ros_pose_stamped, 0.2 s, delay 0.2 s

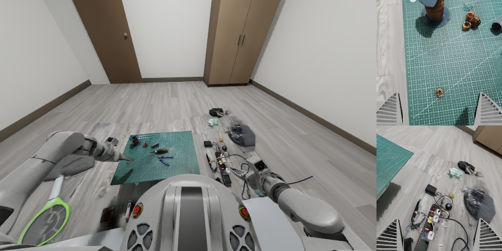R 340 -269 243, 78 -1 -63, 32 -86 40, 119. L 443 472 71, 35 -1 -94, -1 -100 0, 119. Base. Camera 45 23 756, 75 0 -66, 1 -100 2
right_pose: {position: {x: 0.3400, y: -0.2688, z: 0.2428}, orientation: {x: 0.872, y: 0.237, z: 0.414, w: 0.116}}
right_gripper: {position: 0.1189}
left_pose: {position: {x: 0.4429, y: 0.4718, z: 0.0712}, orientation: {x: 0.984, y: -0.006, z: 0.176, w: 0.003}}
left_gripper: {position: 0.1191}
base: {forward: 0.0000, left: 0.0000, turn_left: 0.000}

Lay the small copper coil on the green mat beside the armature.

right_pose: {position: {x: 0.3399, y: -0.2688, z: 0.2427}, orientation: {x: 0.872, y: 0.237, z: 0.413, w: 0.116}}
right_gripper: {position: 0.1196}
left_pose: {position: {x: 0.4413, y: 0.4707, z: 0.0556}, orientation: {x: 0.988, y: -0.008, z: 0.156, w: 0.002}}
left_gripper: {position: 0.1080}
base: {forward: -0.0001, left: 0.0001, turn_left: 0.000}
